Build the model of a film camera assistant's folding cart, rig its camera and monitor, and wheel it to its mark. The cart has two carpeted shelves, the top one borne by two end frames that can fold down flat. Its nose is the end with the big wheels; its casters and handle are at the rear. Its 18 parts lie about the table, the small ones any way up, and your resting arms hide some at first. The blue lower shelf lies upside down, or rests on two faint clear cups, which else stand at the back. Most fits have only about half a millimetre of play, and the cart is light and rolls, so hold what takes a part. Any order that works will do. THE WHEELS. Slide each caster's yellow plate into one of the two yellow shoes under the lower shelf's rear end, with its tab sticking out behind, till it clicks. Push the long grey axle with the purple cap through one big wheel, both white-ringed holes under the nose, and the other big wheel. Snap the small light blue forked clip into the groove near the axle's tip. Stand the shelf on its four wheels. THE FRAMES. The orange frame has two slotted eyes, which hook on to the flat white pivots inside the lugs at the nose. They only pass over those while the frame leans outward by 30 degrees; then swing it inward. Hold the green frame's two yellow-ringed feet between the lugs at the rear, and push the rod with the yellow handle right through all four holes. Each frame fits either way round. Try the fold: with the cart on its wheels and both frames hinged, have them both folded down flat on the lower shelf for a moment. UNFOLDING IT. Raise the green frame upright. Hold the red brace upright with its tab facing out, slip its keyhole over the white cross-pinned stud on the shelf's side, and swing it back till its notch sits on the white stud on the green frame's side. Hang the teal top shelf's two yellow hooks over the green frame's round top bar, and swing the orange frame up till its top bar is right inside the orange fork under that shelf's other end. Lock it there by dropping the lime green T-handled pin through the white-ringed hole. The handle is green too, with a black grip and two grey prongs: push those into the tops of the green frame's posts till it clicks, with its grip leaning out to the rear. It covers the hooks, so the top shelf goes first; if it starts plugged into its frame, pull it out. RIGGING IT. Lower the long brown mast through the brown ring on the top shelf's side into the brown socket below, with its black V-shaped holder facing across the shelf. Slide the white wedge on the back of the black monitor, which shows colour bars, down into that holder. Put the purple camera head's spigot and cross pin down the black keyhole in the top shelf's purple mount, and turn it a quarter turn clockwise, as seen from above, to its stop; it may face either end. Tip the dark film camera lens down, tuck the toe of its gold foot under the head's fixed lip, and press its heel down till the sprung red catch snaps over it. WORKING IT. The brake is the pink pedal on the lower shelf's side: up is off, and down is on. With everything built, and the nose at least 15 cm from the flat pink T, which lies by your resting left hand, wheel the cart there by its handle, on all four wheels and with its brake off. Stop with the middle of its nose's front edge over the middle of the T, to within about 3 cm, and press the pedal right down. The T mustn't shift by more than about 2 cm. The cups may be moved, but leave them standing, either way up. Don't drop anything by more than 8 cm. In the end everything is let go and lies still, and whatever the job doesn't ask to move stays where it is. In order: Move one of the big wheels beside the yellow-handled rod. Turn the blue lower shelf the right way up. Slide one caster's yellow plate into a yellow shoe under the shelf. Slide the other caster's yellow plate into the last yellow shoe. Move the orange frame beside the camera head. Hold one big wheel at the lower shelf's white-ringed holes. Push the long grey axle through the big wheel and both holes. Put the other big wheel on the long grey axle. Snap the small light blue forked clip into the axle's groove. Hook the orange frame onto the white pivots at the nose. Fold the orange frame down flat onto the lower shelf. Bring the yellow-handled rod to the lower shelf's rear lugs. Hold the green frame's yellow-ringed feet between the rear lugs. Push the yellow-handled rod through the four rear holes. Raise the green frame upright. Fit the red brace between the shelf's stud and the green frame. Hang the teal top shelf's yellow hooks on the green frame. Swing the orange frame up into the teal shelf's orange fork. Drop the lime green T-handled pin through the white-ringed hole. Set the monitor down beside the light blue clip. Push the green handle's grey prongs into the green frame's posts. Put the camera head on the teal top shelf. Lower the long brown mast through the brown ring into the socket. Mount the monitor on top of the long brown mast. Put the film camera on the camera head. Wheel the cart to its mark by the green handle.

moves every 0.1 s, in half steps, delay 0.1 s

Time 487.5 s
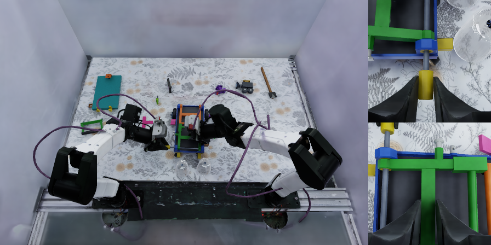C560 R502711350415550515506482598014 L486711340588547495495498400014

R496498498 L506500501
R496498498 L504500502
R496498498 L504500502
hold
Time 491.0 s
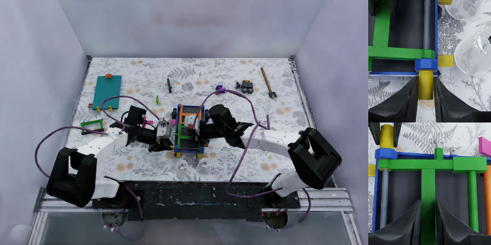C560 R502711350415550515506481598014 L491712340589546496496500400013

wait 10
R500500496
L502498501500500500514
R500500496 L502498501500500500514
R500500496 L502498501500500500513
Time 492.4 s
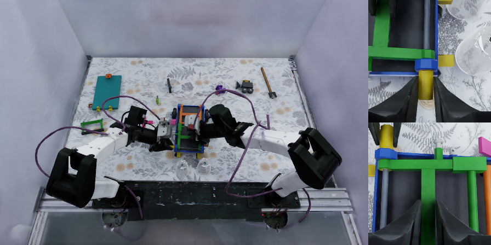C560 R502711350414550514505482598014 L491711341589546497495502400025

L496502494
L494504493493498501500
L494502493
L496502494
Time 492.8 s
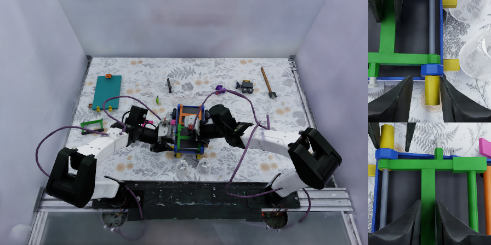C560 R502711350414550514505482598014 L492711341589546497495502400027

L490496493
L483490493
L476480494
R502500505 L468470497
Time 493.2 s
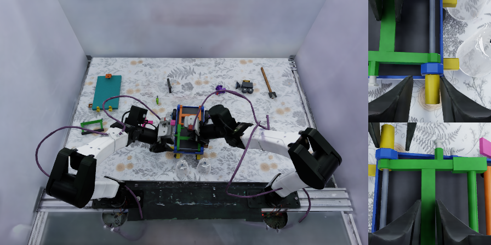C560 R501711349414550513505482598014 L490711341588547496496500400027

R502500505 L468464497
R502500505 L468464497
R502500505 L477474492501506498500
R502500505 L488486482497506497500
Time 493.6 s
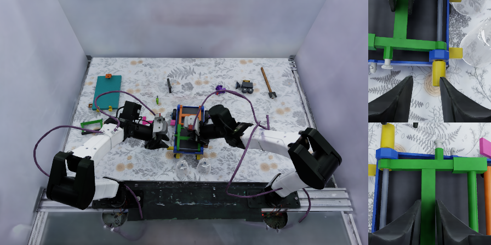C560 R501711349414550513505482598014 L486706343588548499498502400027

R502500505 L497494477495508496500
R503500503 L500494480493506495500
R503500503 L500494485494504493500
R503500503 L502492486494504493500
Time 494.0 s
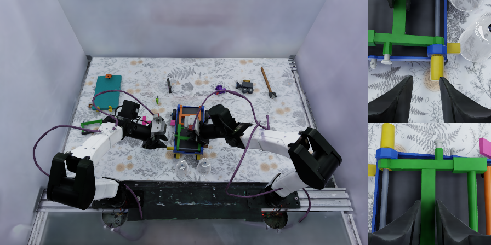C560 R501711349414550513505482598014 L485706342587548497496502400027

R503500503 L502492490496502494500
R503500503 L501496492
R503500503 L500496496
R503500503
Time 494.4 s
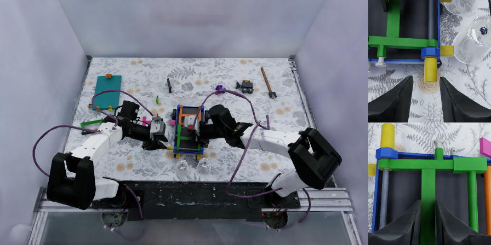C560 R501711349414550513505482598014 L485705340589546496495500400027

R501500503
R501500503
R501500503
hold
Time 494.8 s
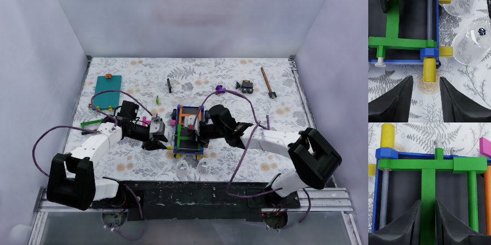C560 R501711349414550513505482598014 L485705340589546496495500400027

hold
hold
hold
hold
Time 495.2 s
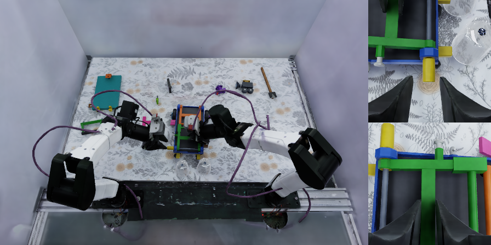C560 R502711349414550514505482598014 L485705340589546496495500400027

hold
R499502502495500502490 L490504502498496506509
R501504503490498502490 L480506502494490508509
R499506502486498503490 L456510505488478517507
R498508499480498502490 L437514505483470525500
R496510500477498503490 L422518503478462532500
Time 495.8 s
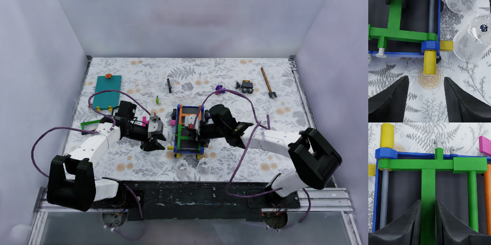C560 R502711349414550513506484599014 L481705341588548501502498400035

R496512500473498501490 L417522501473458536500
R496512500475496502490 L414522502473456538500
R496512500475496502490 L412520501471456537500
R494508499480498500490 L408520502471454537500
